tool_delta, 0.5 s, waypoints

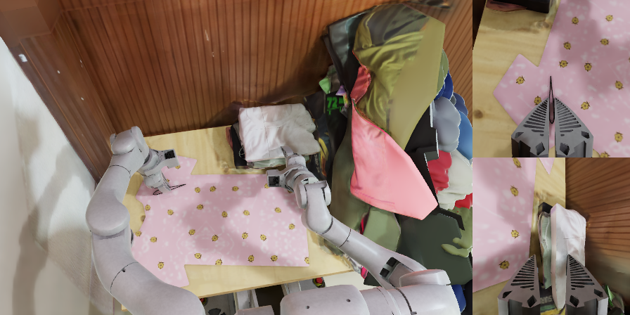R 162 1199 725, -10 67 73, -9 -74 66, 76. L -253 1283 657, 17 98 5, 30 0 -95, 10. Camera 1303, 0 85 52, 100 1 0

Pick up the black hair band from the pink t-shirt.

R500500500 L504500476500500499495
